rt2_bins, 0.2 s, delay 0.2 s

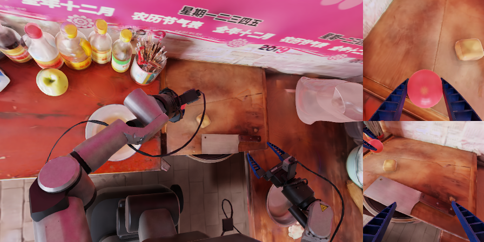R 254 -410 95, 76 32 -56, 39 -92 1, 102. L 450 -90 37, 23 -61 -76, -91 -41 5, 56. Camera 300 200 863, 9 -34 -94, -3 -94 34

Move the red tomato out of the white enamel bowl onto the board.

0 128 128 128 128 128 128 0 128 128 128 128 128 128 121
